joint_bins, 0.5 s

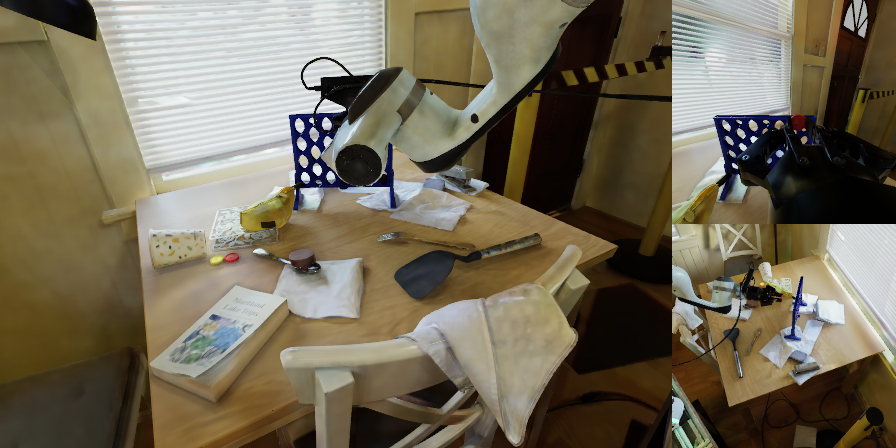R joints 66 52 -51 -102 -73 125 -40, 726 69 266, 63 -78 0, -78 -63 0, 30. Camera 160 718 459, 64 -60 -48, -71 -70 -7

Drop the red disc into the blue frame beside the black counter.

118 127 126 133 122 134 126 1
